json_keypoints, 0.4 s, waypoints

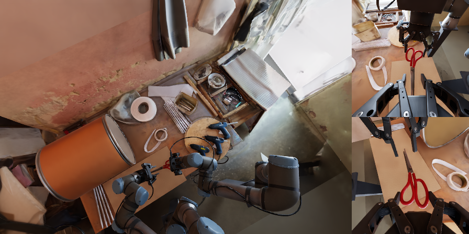R 384 192 138, 10 46 -88, 98 -21 0, 81. L 386 308 185, 5 -62 -79, -100 -7 0, 46. Camera 345 183 1400, 27 -10 -96, -34 -94 0
{"right": {"points": [372.0, 137.1, 244.3, 334.4, 202.5, 138.1, 433.3, 181.2, 138.1]}, "left": {"points": [380.5, 381.5, 278.9, 353.1, 305.2, 184.5, 418.9, 310.0, 184.5]}}

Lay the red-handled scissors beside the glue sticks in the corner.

{"right": {"points": [371.4, 137.1, 245.2, 353.5, 198.2, 139.1, 412.8, 185.6, 139.2]}, "left": {"points": [385.1, 349.8, 239.9, 356.7, 274.0, 145.2, 423.2, 278.2, 145.4]}}
